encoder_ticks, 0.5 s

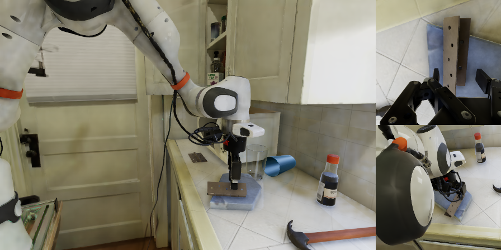R joints -8 28 1 -107 -5 135 30, 627 -87 56, -4 -5 -100, 56 83 -6, 63. Camera 236 -530 366, 44 88 -19, 89 -45 0
1954,2367,2062,833,1994,3582,2388,63

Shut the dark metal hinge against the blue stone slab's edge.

1925,2335,2090,783,2038,3622,2341,64
